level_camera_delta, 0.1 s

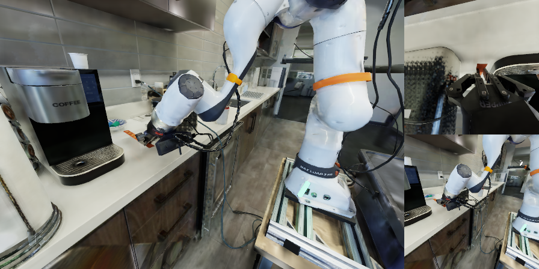R -205 286 548, -53 71 47, -67 -1 -74, 17. Camera 354, 2 40 91, 100 -5 0

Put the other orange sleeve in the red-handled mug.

R500500501500500500483
